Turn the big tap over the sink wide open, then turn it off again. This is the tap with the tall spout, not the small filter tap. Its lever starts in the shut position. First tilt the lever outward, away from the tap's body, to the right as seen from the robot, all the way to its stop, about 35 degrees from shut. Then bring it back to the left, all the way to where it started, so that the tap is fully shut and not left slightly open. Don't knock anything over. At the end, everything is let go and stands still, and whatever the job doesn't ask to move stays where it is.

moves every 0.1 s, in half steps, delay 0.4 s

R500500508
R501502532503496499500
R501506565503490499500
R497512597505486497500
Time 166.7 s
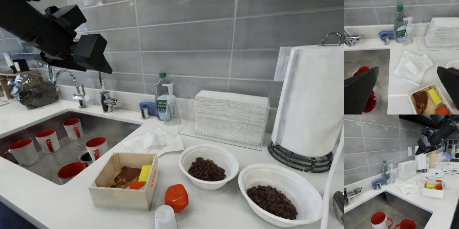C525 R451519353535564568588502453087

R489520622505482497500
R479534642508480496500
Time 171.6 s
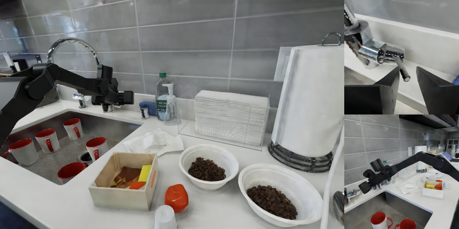C525 R429572444500552585600502499025

R498500499
R497500501
R496500501
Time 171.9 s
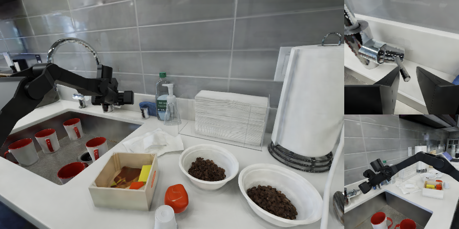C525 R429572444501552585600502498025

hold
hold
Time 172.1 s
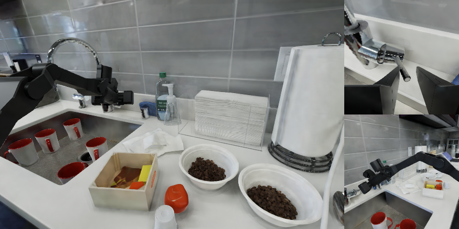C525 R429572444502552585600501497025

hold
hold
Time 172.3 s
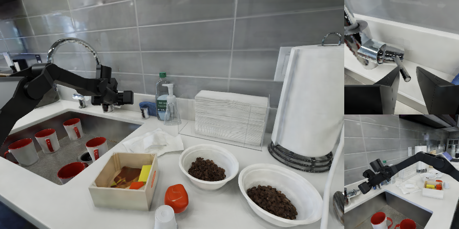C525 R429572445502552585600501497024

hold
hold
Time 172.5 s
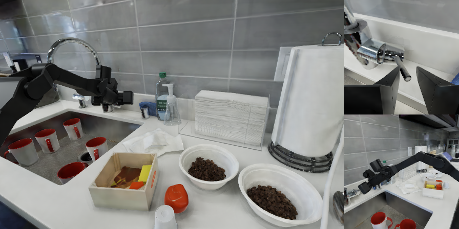C525 R429573444503552585600501496024

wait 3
R490498499
R476494497
R473492494
R473492492
R475492492
R473492494
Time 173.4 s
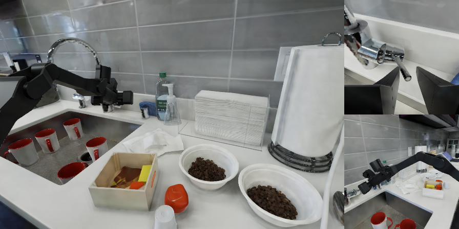C525 R427572444503552585600501496024

R480496496
R482496499
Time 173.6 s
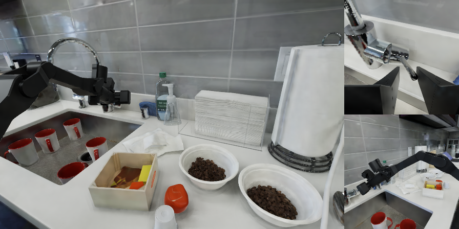C525 R425571443504552585600500496024

R478496497
R480496498
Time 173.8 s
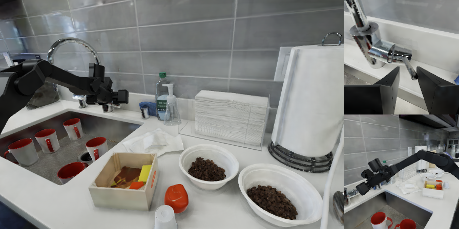C525 R423570443504552585600500495024

R480496498
R479498500
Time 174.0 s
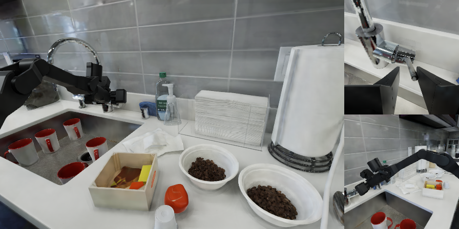C525 R422570442504552585600500495024

R479498500
R483498501
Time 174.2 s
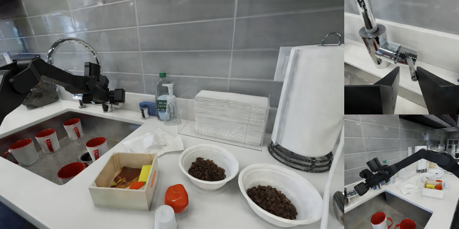C525 R420569442504552585600500495024

R485500500
R483502501
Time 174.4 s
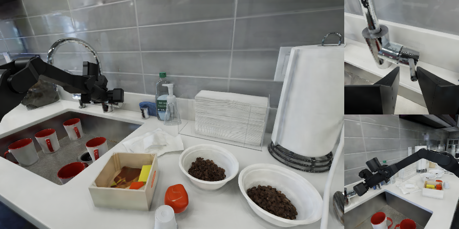C525 R419568442504552585600500495024

R483502501
R483500501
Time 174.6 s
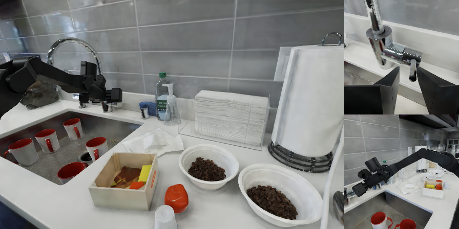C525 R417568442504552585600500495024

R485502502
R485504502
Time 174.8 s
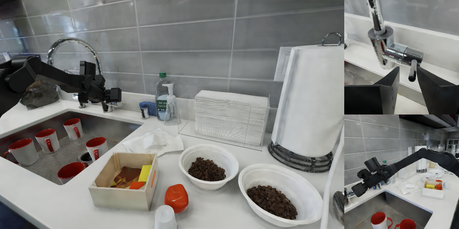C525 R417568442504552585600500495024

R485504500
R489502501
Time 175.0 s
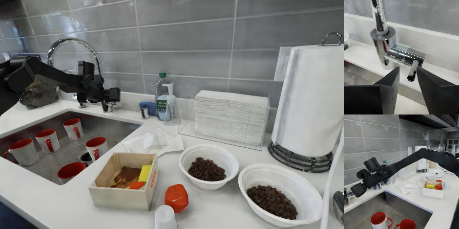C525 R416568442505552586600500495024

R492504500
R496504501
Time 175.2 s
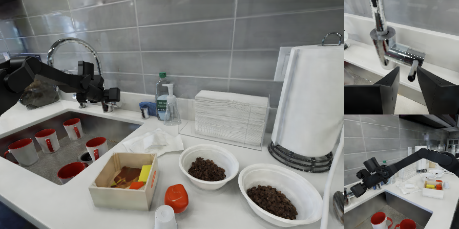C525 R416568442506552585600499494024

R498504499
R500504500
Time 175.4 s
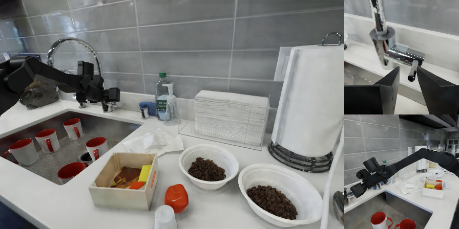C525 R416568442506552585600499494024

R503504499
R504502499
R506506500
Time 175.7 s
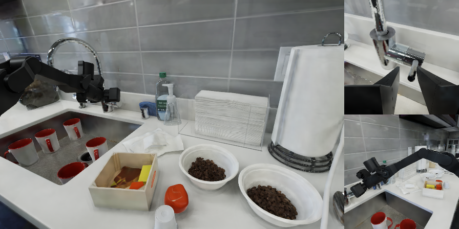C525 R416568442505552585600500494024

R506502500
hold
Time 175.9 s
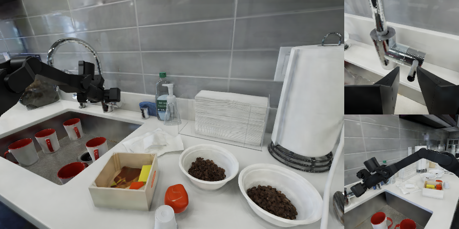C525 R416568442504552586600500495024

hold
hold
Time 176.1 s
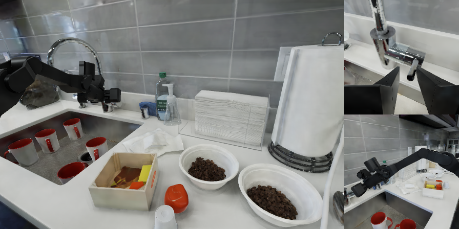C525 R416568442503552585600501496024

hold
hold
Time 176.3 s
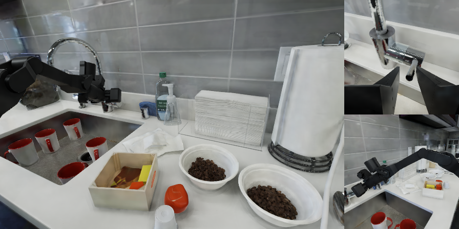C525 R417568442503552585600501496024

hold
R499494491500500500540
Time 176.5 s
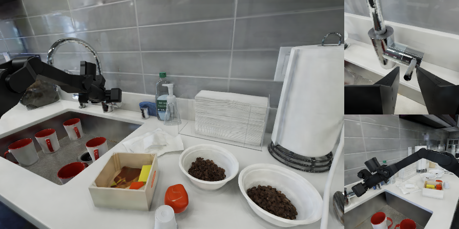C525 R417568442503552585600501496024

R498486480500500500540
R501480477500500500540
R502480480500500500527
R502480480500500500512
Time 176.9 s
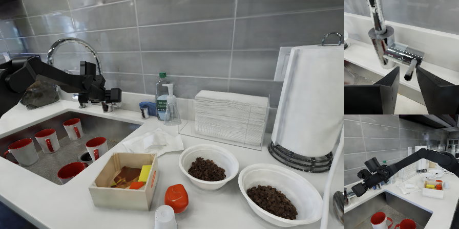C525 R417568442503552585600501496038

R501480477
R503480478
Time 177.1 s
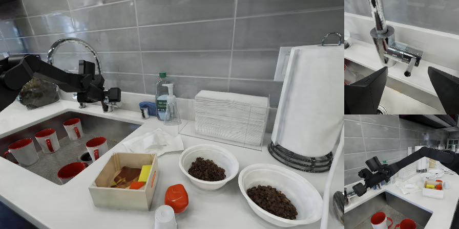C525 R417566439503552585600501496074

R503480478
R503482478
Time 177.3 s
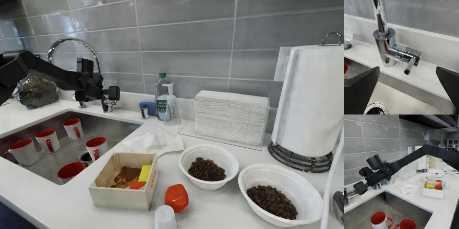C525 R417564437503552585600501496087

R501484477
R501480477
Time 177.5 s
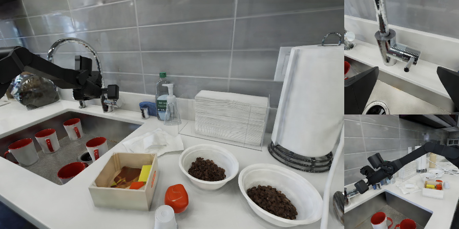C525 R417562435503552585600501496086

R500482479
R502482480
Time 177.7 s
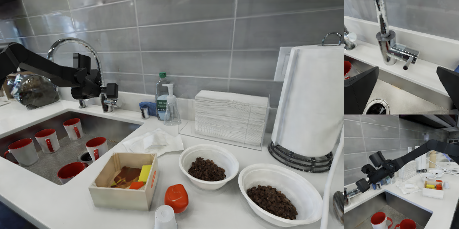C525 R417560433503552585600501496086

R503482478
R501480477
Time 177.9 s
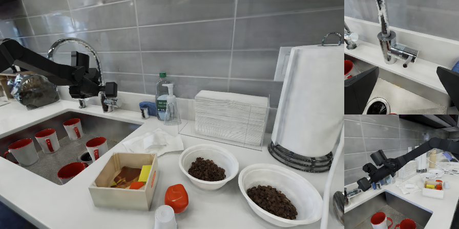C525 R417558431503552585600501496086

R500482479
R502490488
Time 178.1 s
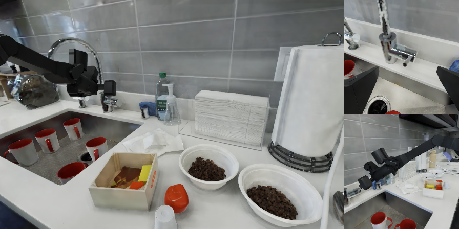C525 R417556429503552585600501496086

R501496496
hold
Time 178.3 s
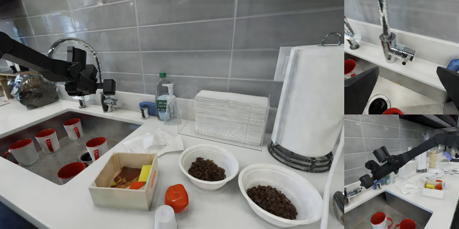C525 R417554427503552586600501496086

hold
hold
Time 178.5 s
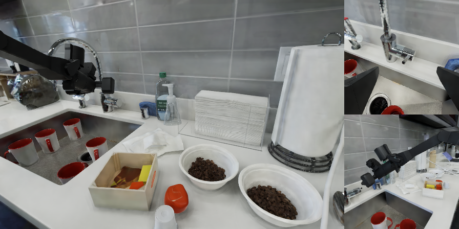C525 R417552425503552586600501496086

hold
hold
